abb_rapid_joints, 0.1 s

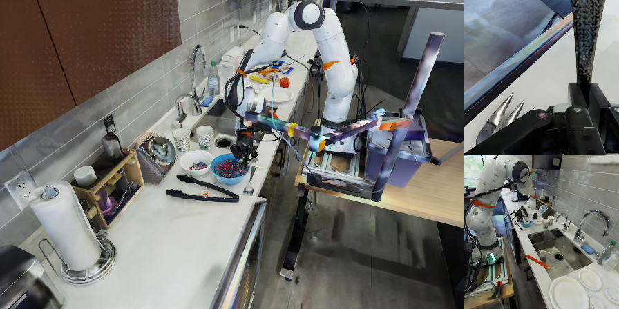R joints -2 28 37 -136 89 129 -10, 289 459 118, -32 88 -34, 75 46 47, 10. Camera -17 1316 868, 31 -74 -60, -92 -38 0
MoveAbsJ [-1.5,28.0,37.5,-136.4,89.1,128.8,-10.1], vmax, fine, tool0;
g_MoveTo 9.7;

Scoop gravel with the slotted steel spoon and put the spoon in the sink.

MoveAbsJ [3.5,22.6,37.3,-136.4,84.4,139.7,0.2], vmax, fine, tool0;
g_MoveTo 0.4;
